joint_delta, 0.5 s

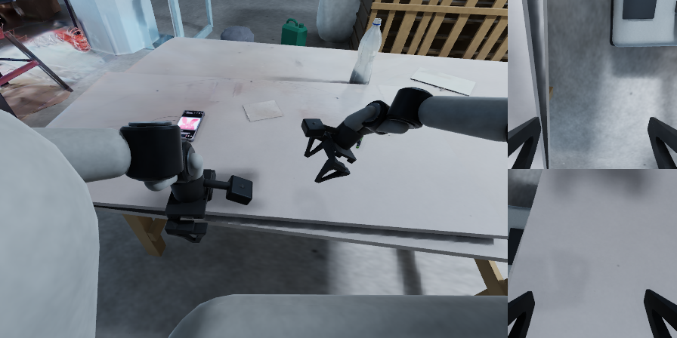R joints -61 43 -69 -83 22 6 -59, 517 -92 86, -7 54 -84, 99 14 0, 89. L joints -58 74 -76 -143 -3 57 -57, 343 171 109, -1 -2 -100, -100 2 0, 89. Torso joints 559. Base. Camera 66 61 542, 69 0 -72, 0 -100 0

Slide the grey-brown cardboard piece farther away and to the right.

R500500500500500500500501 B525498505
